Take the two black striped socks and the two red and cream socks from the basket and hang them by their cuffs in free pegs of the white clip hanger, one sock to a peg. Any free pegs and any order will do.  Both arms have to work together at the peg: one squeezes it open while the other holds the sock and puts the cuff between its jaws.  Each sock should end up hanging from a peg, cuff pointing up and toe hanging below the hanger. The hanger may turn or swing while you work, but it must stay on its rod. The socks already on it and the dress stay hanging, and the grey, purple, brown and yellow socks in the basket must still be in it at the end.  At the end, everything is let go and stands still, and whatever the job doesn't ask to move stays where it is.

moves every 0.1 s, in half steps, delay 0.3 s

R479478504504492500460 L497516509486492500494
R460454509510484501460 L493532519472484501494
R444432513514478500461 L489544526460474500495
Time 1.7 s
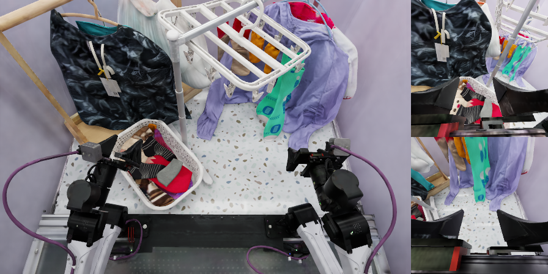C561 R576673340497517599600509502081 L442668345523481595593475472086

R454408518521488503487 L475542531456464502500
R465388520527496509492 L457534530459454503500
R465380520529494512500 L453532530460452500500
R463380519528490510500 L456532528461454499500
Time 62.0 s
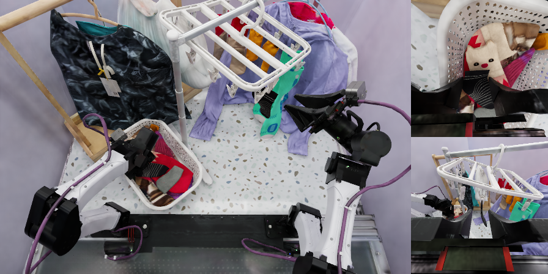C561 R556633354429478567567505574041 L437724344465586537570498571065

R487492494502518499500 L527372568554514484490
R488488496502526496500 L532370572562520481490
R493482500502534496500 L533376569566524481490
R493480500502538496500 L537376569571528480490
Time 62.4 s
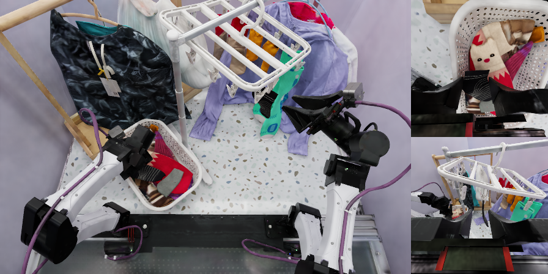C561 R553633352430479568569507572041 L437714343469584544576494564065

R496482500504542495500 L541372571576530477490
R503484505504548495500 L541376571576530477490
R507484507503550493500 L542378568576530477490
R514478507504554495500 L541370571579530475490
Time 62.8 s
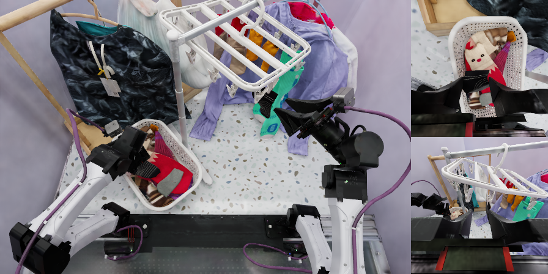C561 R547632350437479574575507566041 L439705345481577561585481550065

R523470509507556496500 L540362569581530474490
R535468513509550496500 L534372566569520474490
R538464514511552498500 L540368562569522474490
R532460513510552501500 L550362558572524475490
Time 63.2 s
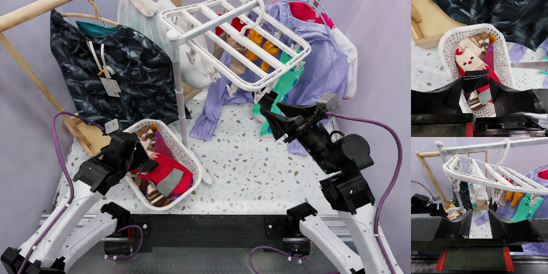C561 R542634348445483582583505556041 L442700347496565576591470530065

R511454502510546501500 L567364552578528473490
R513452506510538505500 L555368548571520473490
R523450509512544507500 L569360544574520471490
R532448508511534510500 L552362543564512470490
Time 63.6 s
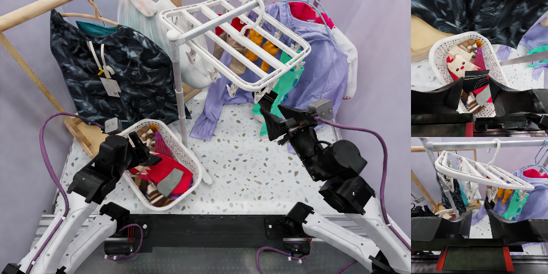C561 R540634348458485589590500543041 L446697349509554583593464513065

R515446497512532511500 L569362536568516468490
R502452496509532511500 L577358534571516466490
R501456497508526509500 L564360532566512466490
R503466501505518508500 L542362532559502466490
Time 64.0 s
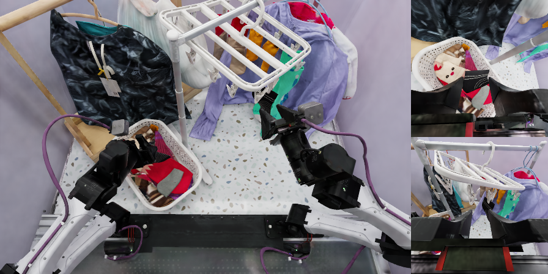C561 R542632348470483594595498530041 L453694350520545587592462498065

R508468502505522508500 L541350533563500461490
R509466499507516510500 L532358531556498461490
R492468495507520507500 L556358523562508460490
R491476497505514504500 L540356524555502460490
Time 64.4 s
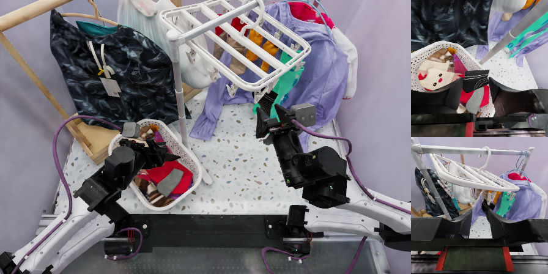C561 R541630348481482596598498519041 L461692350531534589591462483065

R486476493505520504500 L556352521561510458490
R494480494505514504500 L542356521554504458490
R490476492506520506500 L557350518560510456490
R497482495505514504500 L541354516553506456490
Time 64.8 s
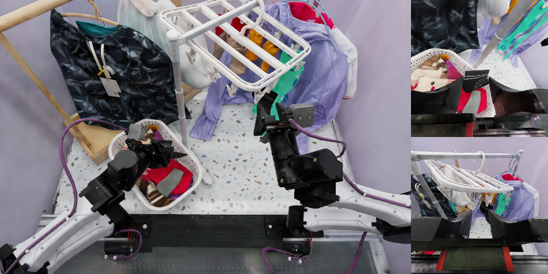C561 R538628347490481598600499510041 L469691350540524588588463470065

R501484497505510504500 L530354514547502455490
R497482495507514503500 L540348510552508452490
R501480494507510503500 L533352507549506454490
R490478492508516505500 L557350504555516452490
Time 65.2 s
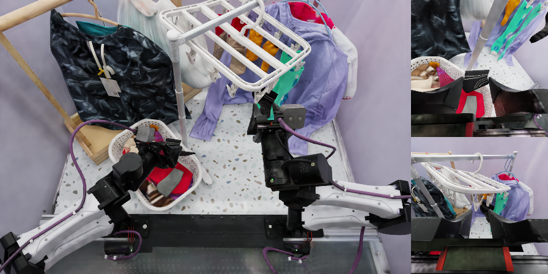C561 R536627346498481598600498502041 L474689352546516587585465461065

R491480494507512500500 L544354502549512454490
R504472495508508505500 L532352501543508453490
R517470496507504507500 L513352499539504453490
R527462497508502512500 L504352500536500453490
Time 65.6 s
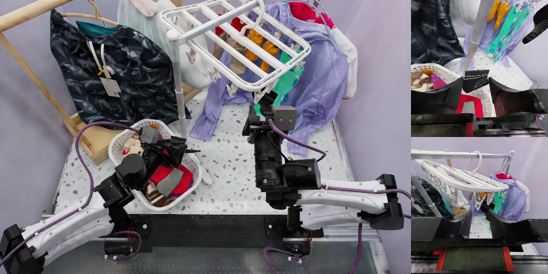C561 R532629346503482598600496496041 L481689352552509585582468453065

R519464497508500509500 L531350497545510452490
R511468498509498506500 L530356495542510454490
R506472498509498503500 L555358493549520454490
R502480499508498502500 L567368490554526458490
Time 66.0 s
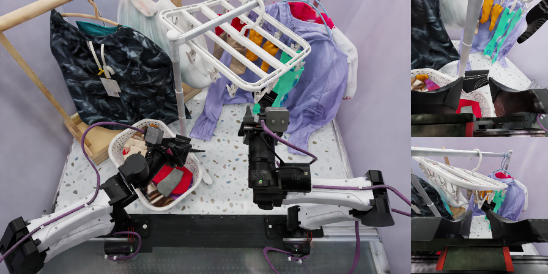C561 R534628345505482598600498494041 L483684352555501584579468449065

R496484500507498500500 L582366487560532456490
R494488502508498497500 L560366485554526458490
R493494500505498497500 L556348480556528454490
R494498502 L529338479551518450490
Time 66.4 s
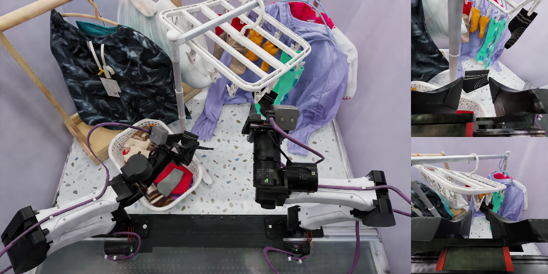C561 R535625345506480598600502494041 L494684353565493576572473436065

R496502500 L520352483543514453490
R496502500 L533354481546518456490
R498504501 L525354484543514456490
R498504501 L520362487538512459490
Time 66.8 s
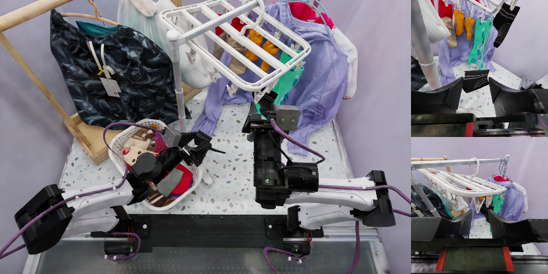C561 R535624345505478597600500495041 L501681352571483568564477427065

R498504501 L532348487541514457490
L523344488540510455490
L518354491537508457490
L528356489540512459490
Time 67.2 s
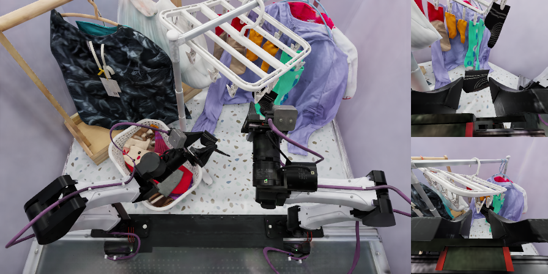C561 R534624345505478597600500495041 L506679352575478562559481422065

L541348490545514459490
L537354491540512459490
L543352489542512461490
L519356485537508462490
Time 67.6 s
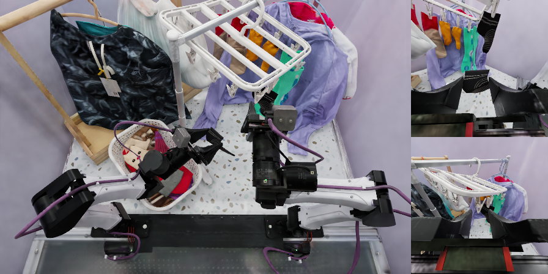C561 R534624345505478597600500495041 L513676353578473556555486417065

L538348492542510461490
L543352493543512463490
L533360493538510463490
L518370488534508464490
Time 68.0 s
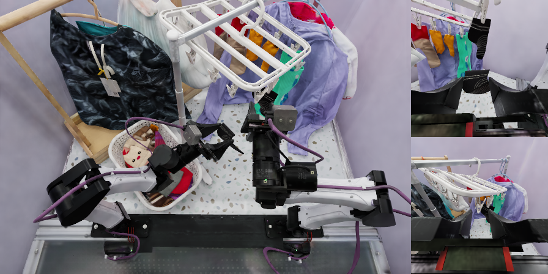C561 R534624345505478597600500495041 L518672353580468551551491414065

L514370484532508465490
L522364486534508464490
L526364488534508464490
L520374487532508465490
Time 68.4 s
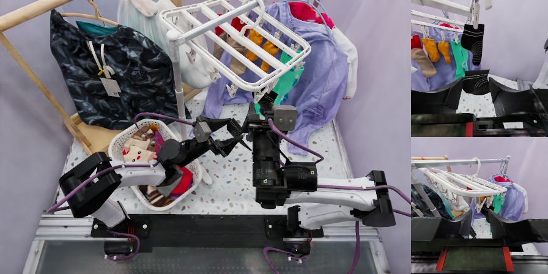C561 R534624345505478597600500495041 L526668355582464544547499412065

L512380485529506464490
L507380486528506465490
L502380484527504464490
L500378486527504464490
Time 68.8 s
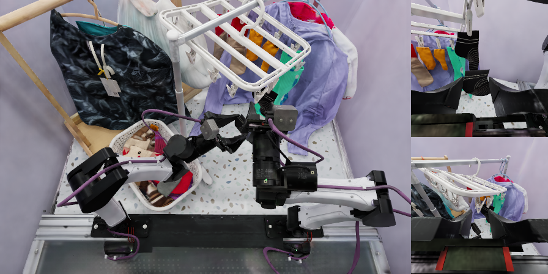C561 R534624345505478597600500495041 L531665356583461539544503410065

L500382486525504465490
L500384486525504465490
L495388484523504466490
L489392483520504465490
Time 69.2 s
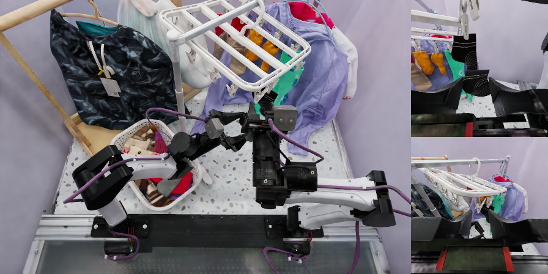C561 R534624345505478597600500495041 L534663356584460537542506410065

L486394483519502466490
L485394484519502466490
L485394484519502466490
L483394485518502465490
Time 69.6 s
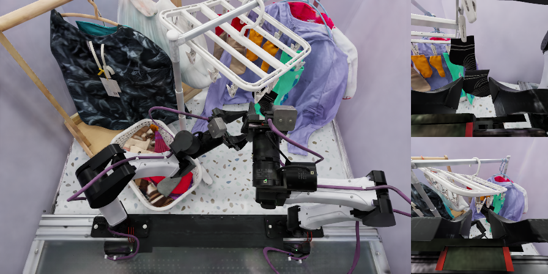C561 R534624345504478598600500495041 L536662356584459535541508409065

L483402485517502467490
L481424486513500472490
L482448488509500480490
L485464491505500485490
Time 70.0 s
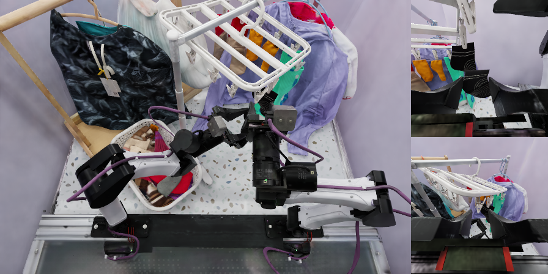C561 R534624345504478598600500495041 L536655356582453532541509409065

L487474494503500491490
L491482497503500493490
L493488500
L496492500
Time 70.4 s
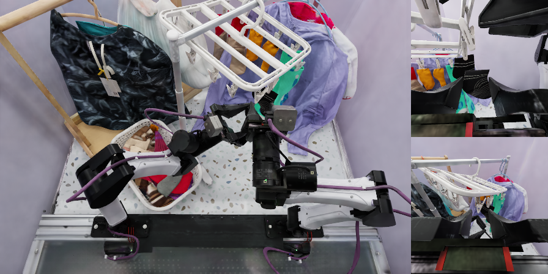C561 R534624345504478598600500495041 L535650354578446530541510409065

L497496502
L497498502
hold
hold
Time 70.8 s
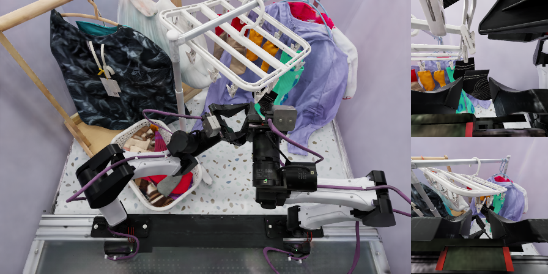C561 R534624345504478598600500495041 L535649354578444529541510409065

hold
L501504502
L503506501
L503506501
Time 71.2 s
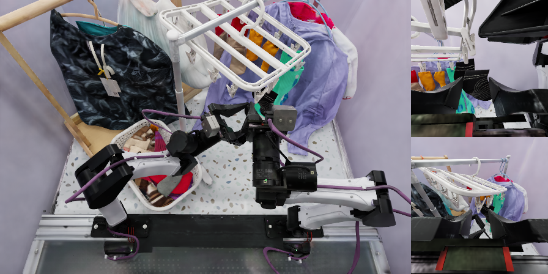C561 R534625345505478598600500495041 L534648354577444529541510409065

R499498520498506501500 L500500504
R498496537497512502500 L499494510
R495496544497512502500 L499492510
R491492530498506501500 L498486511
R484490513 L495484515
R484488513 L494488513
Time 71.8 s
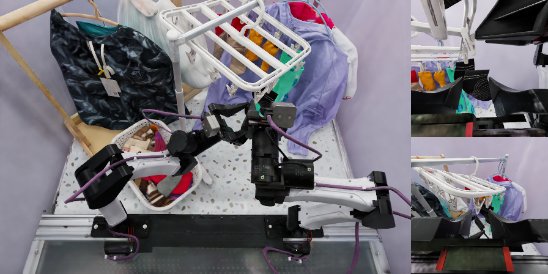C561 R536625349510479597599500489041 L534648354578444529541510409065

R490484518 L498494511
R493482522 L499502506
R496478517 L500504504
R497472514504496507500 L500502504
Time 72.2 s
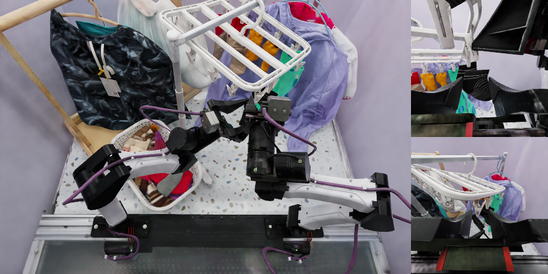C561 R534627352512481598599498488041 L533645355577443530542509410065

R495470515506494506500 L500502504
R496470517506494506500 L500502504
R495470518508494505500
R493470512508492505500
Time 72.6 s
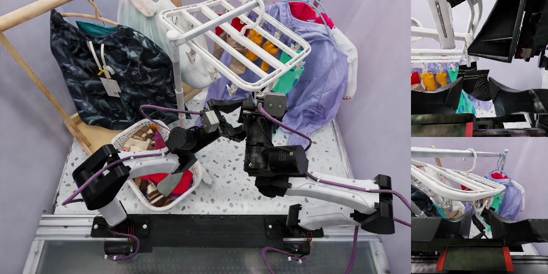C561 R535628355513483598599497486041 L534646356577444530542509410065

R492470505508492505500
R491470501508492505500
R494468499507494507500
R497468499507494507500
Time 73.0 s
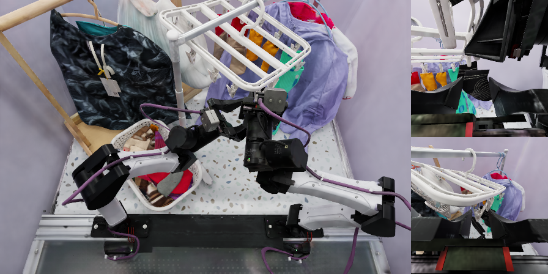C561 R535628357513483598599496487041 L534646356578444530541510409065

R497468499507494507500
R497472499507494507500
R497482499505496504500
R500492500
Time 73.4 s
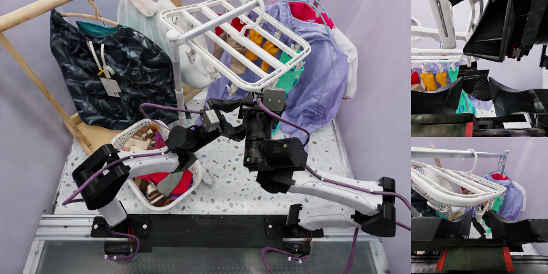C561 R534626357511481598599499488041 L534646356578444529541510409065

R500498500
hold
hold
hold
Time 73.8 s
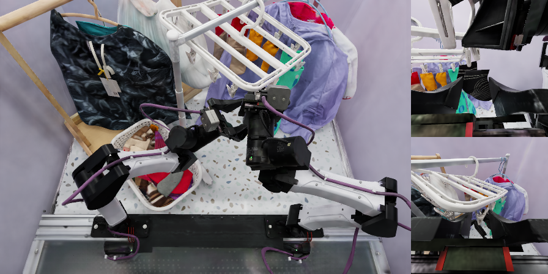C561 R534624356510480597599500490041 L534646356578444529541510409065

R502502499500502500460
R500502500500502500460
R502502499500502500471
R500502500498502501484
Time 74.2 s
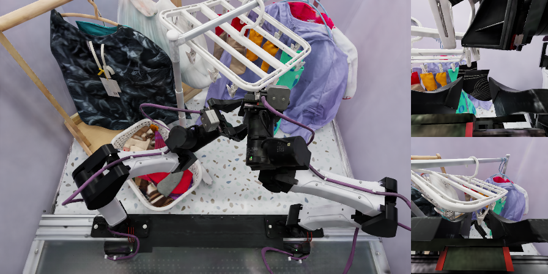C561 R534624356510480597600500490030 L534646356578444529541510409065

R500504500497502499485
R500506500497502499485
R500504500
R501504502
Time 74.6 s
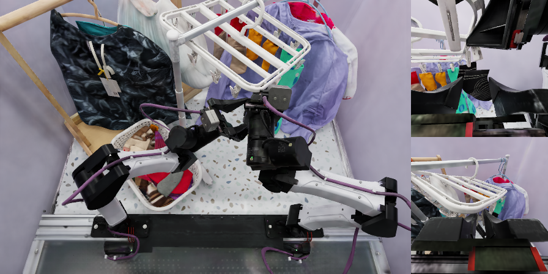C561 R534624356510479597599501490016 L534646356578444529541510409065

R499504503502486499490 L500494500
R498504501504470500490 L500488500
R497502499506470501490 L500488500
R492504498507460500490 L500486500
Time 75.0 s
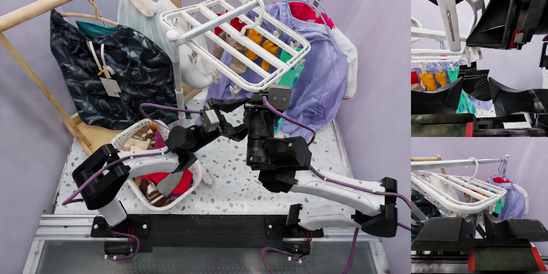C561 R534624357510480597599500490016 L534646356578444529541510409065

R474518500505452497490 L499484498
R463530505503458491490 L497486499
R459536503501452490490 L496488498
R457534499502446492490 L496492498
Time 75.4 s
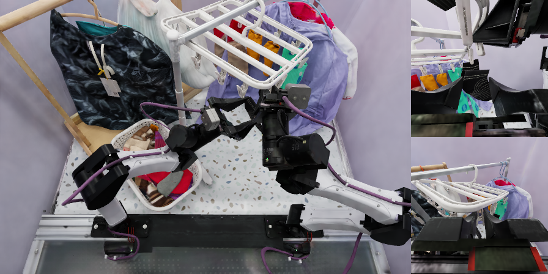C561 R539620356498475597600505504016 L534644356578444529541510409065

R460534500501438494490 L496494498
R462532496500434496490 L496494498
R459532491498444497490 L496492498
R452534488495456496490 L498494497
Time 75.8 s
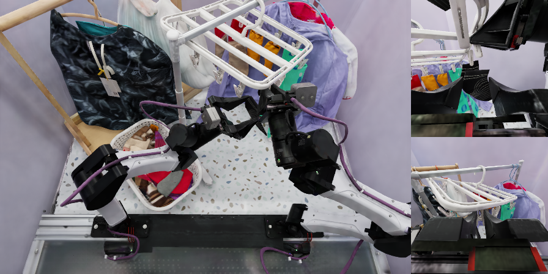C561 R538620357482472594598503519016 L534644356578445530541510409065

R452534488493470497490
R461534494493480497490
R473530499493488497490
R478528500494490499490
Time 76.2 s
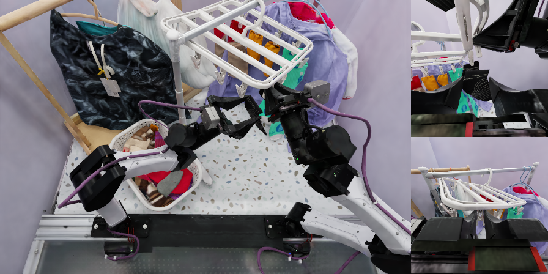C561 R537620356465470589593503537016 L533643356578444529541510409065

R484524501494494499490
R490516499
R497506499
hold
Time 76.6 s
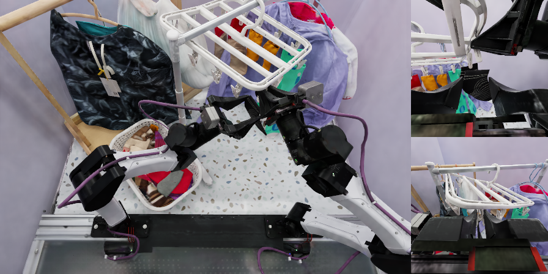C561 R535623356461473588591502541016 L534643356578444530541510409065

R504498502
R504498502
R504498502
R504498502
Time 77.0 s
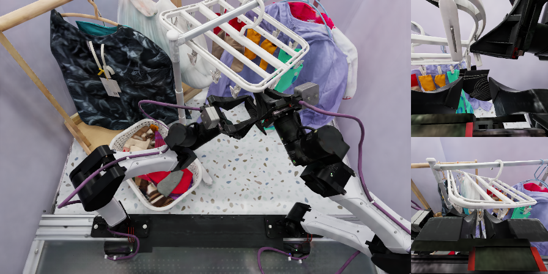C561 R534624356460473588590503543016 L534643356578444530541510409065

R504498502
R504498502
R504498502
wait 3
R502496499 L502494499
L502488496
L504482495
L503480493
L501474494
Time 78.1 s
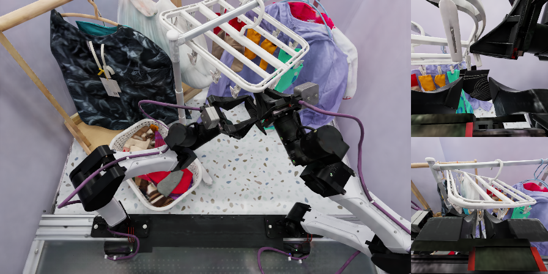C561 R534624356460474588591503542016 L534642356578444529541510409065

L501468494
L501474494
L501486497
L502498496
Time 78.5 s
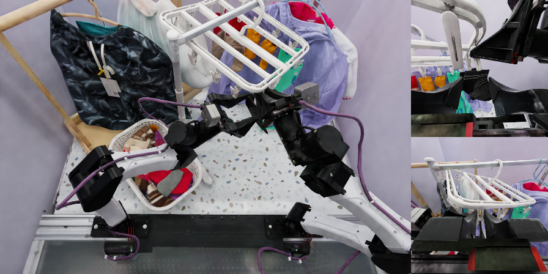C561 R534624356461474588591503542016 L534639356578444529541510409065

L503502498
hold
hold
hold
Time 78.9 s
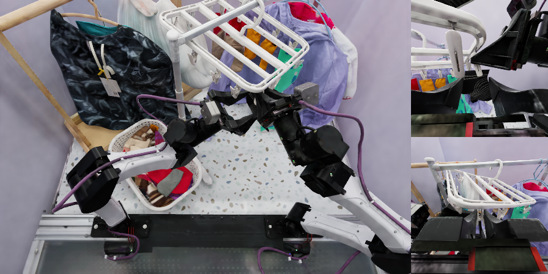C561 R534624356460474588591503542016 L534637356578444529541510409065

L499496498
L496496500
L497496502
L497498502
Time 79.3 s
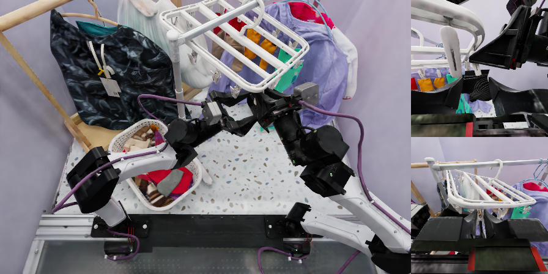C561 R534624356460474588591503542016 L535638355578445529540510409065

hold
hold
hold
hold
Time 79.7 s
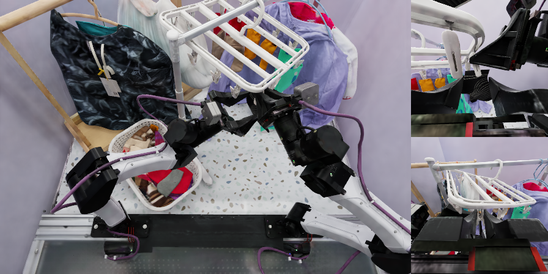C561 R534624356460474588591503542016 L534637355578445530541510409065

R503498501500500500519
R503498501500500500519
R502498499500500500517
R503498501
hold
